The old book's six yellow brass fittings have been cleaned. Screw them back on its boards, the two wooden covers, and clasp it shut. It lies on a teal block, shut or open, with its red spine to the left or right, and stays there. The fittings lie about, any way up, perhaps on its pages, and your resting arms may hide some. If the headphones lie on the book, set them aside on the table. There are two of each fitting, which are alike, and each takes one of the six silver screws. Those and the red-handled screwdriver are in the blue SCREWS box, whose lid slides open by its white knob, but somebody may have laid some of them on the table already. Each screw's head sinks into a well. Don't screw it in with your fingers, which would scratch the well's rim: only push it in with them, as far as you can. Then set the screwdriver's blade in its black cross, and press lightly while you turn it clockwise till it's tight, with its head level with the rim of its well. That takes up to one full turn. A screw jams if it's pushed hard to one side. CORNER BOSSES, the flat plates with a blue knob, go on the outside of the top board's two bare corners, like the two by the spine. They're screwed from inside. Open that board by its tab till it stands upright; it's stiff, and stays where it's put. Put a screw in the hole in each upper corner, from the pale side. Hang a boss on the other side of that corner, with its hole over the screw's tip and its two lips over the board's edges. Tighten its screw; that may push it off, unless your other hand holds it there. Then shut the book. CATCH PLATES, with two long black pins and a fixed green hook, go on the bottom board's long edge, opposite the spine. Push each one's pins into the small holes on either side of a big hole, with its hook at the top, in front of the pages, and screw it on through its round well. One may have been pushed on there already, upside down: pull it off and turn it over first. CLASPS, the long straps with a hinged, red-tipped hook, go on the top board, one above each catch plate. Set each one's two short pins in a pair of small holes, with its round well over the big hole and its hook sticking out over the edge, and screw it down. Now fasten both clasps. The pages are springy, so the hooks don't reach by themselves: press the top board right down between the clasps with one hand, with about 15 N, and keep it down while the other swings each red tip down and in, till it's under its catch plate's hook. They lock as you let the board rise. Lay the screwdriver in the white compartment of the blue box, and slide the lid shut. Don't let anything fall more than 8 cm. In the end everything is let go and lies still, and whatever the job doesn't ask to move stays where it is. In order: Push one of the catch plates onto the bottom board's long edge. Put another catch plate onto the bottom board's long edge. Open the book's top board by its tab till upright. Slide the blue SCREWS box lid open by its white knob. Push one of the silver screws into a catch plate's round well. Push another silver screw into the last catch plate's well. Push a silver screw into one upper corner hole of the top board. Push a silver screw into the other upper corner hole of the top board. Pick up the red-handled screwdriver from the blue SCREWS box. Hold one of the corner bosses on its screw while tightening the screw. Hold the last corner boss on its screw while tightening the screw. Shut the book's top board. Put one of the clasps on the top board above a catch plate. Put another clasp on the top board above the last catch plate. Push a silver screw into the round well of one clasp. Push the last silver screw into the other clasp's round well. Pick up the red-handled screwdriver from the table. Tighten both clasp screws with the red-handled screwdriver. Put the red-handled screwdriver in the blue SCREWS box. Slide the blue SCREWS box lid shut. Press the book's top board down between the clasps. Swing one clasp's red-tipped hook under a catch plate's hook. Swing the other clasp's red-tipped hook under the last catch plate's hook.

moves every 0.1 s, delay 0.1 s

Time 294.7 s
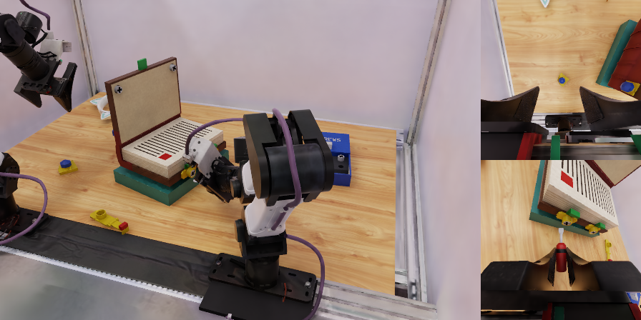C531 R481642457435536566545448573021 L381612504518582555595500469089

R498490507501501503490
R498490507501501503490
R498489507502501502490
R497489507502501502490
R497489507
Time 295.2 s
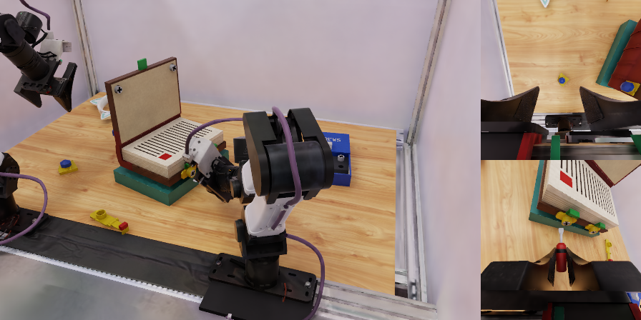C531 R481642458435536567546448572021 L381612504518582555595500469089

R498491507
R499495504
R499499502
R499499502
R499499502
